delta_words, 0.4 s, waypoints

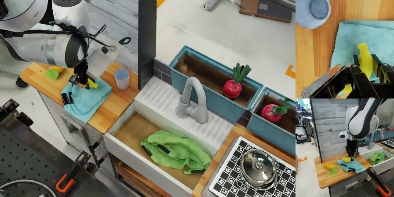R -195 828 574, -1 100 -1, -50 -2 -87, 23. Camera 876, 0 85 53, 100 0 0

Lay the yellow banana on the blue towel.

R right 3 down 15 away 2 tipaway 1 ccw 2 tipright 1 close 23
